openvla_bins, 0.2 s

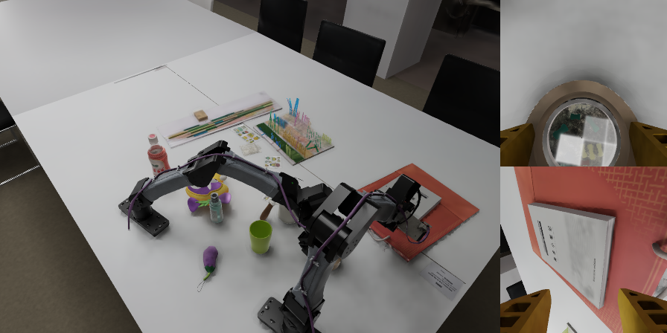R 461 149 1068, 50 20 84, -57 81 15, 48. L 237 257 1054, 51 84 20, -63 52 -57, 70. Camera 956, 0 -73 -69

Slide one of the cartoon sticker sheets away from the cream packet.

128 128 128 128 128 128 132 128 120 120 128 128 128 187
